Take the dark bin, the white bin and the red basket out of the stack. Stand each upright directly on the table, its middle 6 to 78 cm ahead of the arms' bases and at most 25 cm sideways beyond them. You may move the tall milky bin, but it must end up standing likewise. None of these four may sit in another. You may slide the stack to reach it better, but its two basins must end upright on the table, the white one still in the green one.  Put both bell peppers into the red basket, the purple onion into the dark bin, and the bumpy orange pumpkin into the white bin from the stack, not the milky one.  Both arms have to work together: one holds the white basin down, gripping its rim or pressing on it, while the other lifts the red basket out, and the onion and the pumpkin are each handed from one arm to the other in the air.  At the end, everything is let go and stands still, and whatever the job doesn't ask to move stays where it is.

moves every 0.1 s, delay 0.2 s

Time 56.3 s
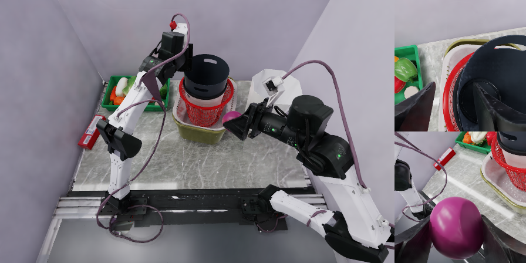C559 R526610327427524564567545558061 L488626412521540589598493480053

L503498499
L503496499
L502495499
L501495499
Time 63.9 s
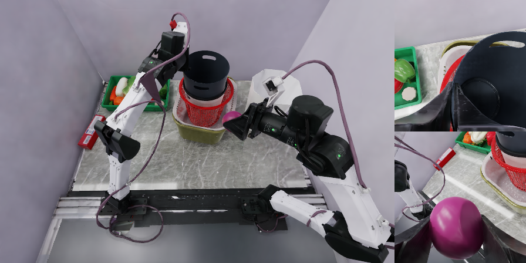C559 R526610327427524564567545558061 L489622409523537590597492478005

L486437482513500490495
L484430477515500489495
L484430476515501489495
L480431471516501488495
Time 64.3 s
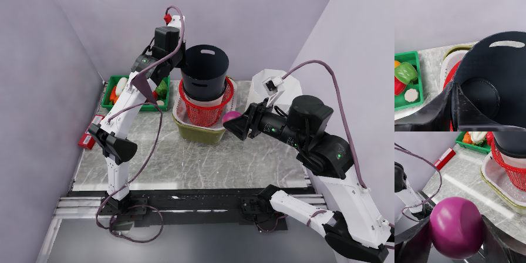C559 R526610327427524564567545558061 L486614406524532592597490478005

L478439469516501487495
L477448468515501488495
L478449468516501487495
L486452478516501488495
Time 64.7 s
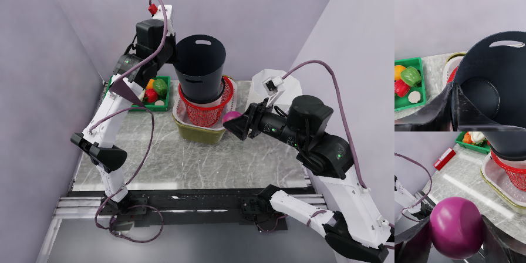C559 R526610327427524564567545558061 L480602398525524594597486478005

L487449480514501489495
L488447481512501491495
L489451483510501492495
L485447477509501493495
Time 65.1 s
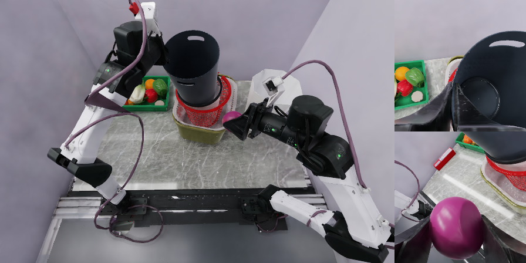C559 R526610327427524564567545558061 L474594389526516595596483477005

L482444472509501493495
L482449473508501494495
L485452470510501497495
L488456469511501499495
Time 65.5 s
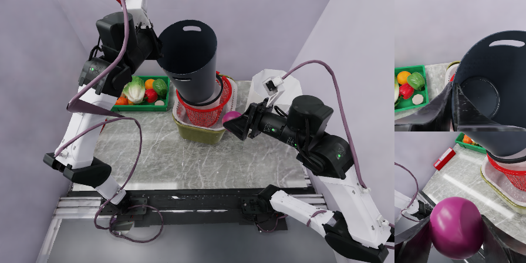C559 R526610327427524564567545558061 L469582383526510596595481476005

L492462475511502499495
L497456471516501503495
L504451466521502507495
L510451462525501511495
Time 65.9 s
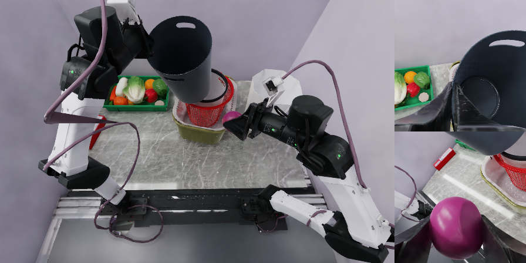C559 R526610327427524564567545558061 L466578377527509596596486475005

L510453464528499513495
L509457473530496514495
L508458481531493513495
L510462488532491513495
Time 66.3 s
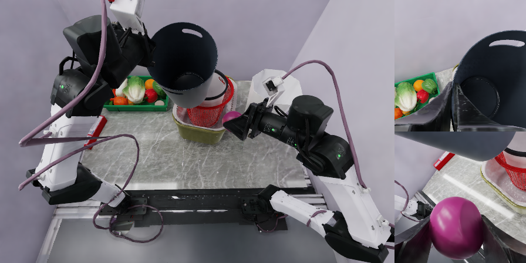C559 R526610327427524564567545558061 L470573365533501594594504467005

L511465490532490512495
L511469491531489511495
L509470490531489510495
R498498505499502498490 L508472488531487509495
